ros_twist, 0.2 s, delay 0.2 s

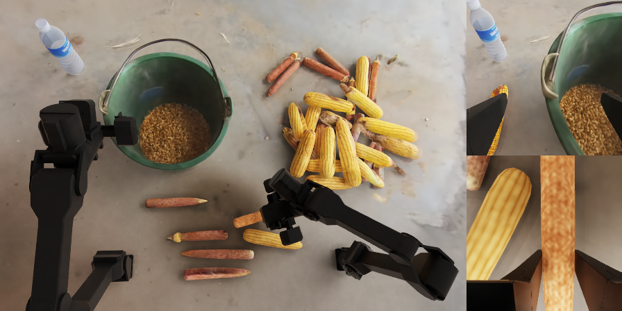R 141 -97 52, -10 33 -94, 97 25 -1, 24. L 355 341 285, 77 1 -64, 1 -100 0, 86. Camera 90 103 954, 25 -10 -96, -2 -100 10

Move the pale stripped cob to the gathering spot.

right_twist: {linear: {x: -0.018, y: 0.082, z: 0.069}, angular: {x: -0.25, y: 0.05, z: -0.06}}
right_gripper: {position: 0.000}
left_twist: {linear: {x: 0.000, y: 0.000, z: 0.000}, angular: {x: 0.00, y: 0.00, z: 0.00}}
left_gripper: {position: 0.086}
